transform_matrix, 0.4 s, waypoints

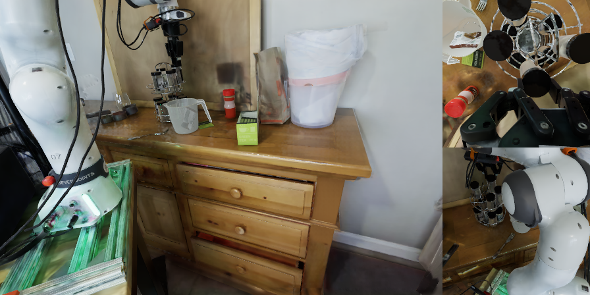R 368 465 248, -5 -4 -100, -28 96 -2, 44. Camera 220 -598 344, 26 85 -46, 94 -33 -9
matrix: -0.959 -0.279 -0.046 0.368 -0.278 0.960 -0.037 0.465 0.054 -0.023 -0.998 0.248; gripper: 0.044

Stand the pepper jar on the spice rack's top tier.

matrix: -0.960 -0.271 -0.068 0.365 -0.270 0.963 -0.023 0.468 0.072 -0.004 -0.997 0.233; gripper: 0.003
